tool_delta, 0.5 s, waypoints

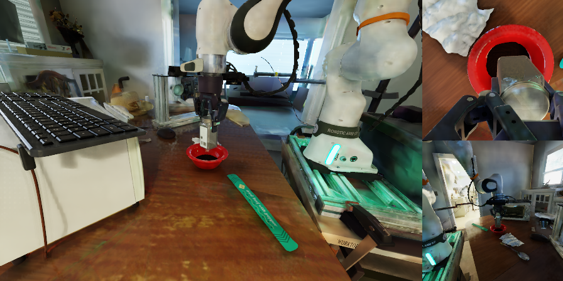R 5 188 536, 3 100 0, 69 -3 -73, 48. Camera 322, 2 40 91, 100 -6 0

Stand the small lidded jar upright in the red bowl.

R503513503503498502483
